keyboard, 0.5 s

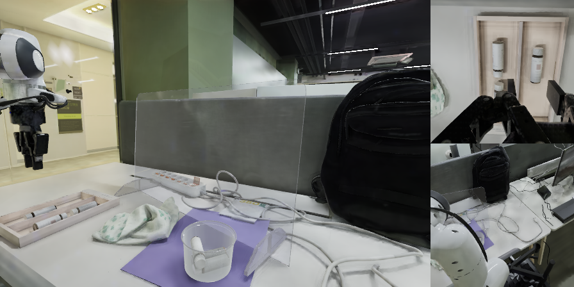R -511 148 579, 1 100 -1, -89 1 46, 42. Camera 327, 0 14 99, 100 -1 0

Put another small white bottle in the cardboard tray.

> w1
